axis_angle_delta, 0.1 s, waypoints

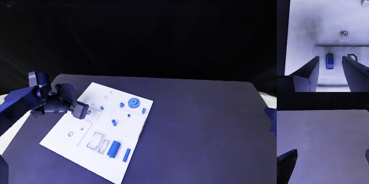R 354 -253 274, 77 -2 -64, -2 -100 0, 86. L 461 406 57, 48 -15 -86, -30 -95 0, 28. Camera 178 94 543, 62 6 -78, 8 -100 -2

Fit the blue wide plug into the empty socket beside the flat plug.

right position: 0.0 0.0 0.0
left position: 1.3 -4.6 -0.2; rotation: 0.89 -0.45 -0.04 0.3; gripper: 2.9
